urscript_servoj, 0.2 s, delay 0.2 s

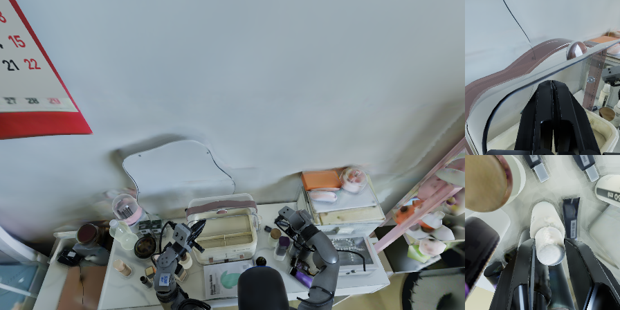R joints -84 -48 58 28 35 84 46, 332 -195 107, 8 4 -100, 54 -84 1, 23. L joints -44 48 40 -30 -53 78 -32, 307 157 331, 75 -67 -1, -67 -75 -1, 0. Camera -64 76 1107, 65 -4 -76, -7 -100 -1
servoj([-1.4656, -0.8332, 1.0097, 0.4939, 0.6074, 1.4582, 0.8049]) # right
rq_move(182) # right
servoj([-0.7643, 0.8444, 0.6965, -0.5276, -0.9289, 1.3696, -0.5660]) # left
rq_move(255) # left

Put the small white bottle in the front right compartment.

servoj([-1.4866, -0.8530, 1.0198, 0.4796, 0.6150, 1.4779, 0.8290]) # right
rq_move(255) # right
servoj([-0.6997, 0.8542, 0.7355, -0.5373, -0.9405, 1.3369, -0.5925]) # left
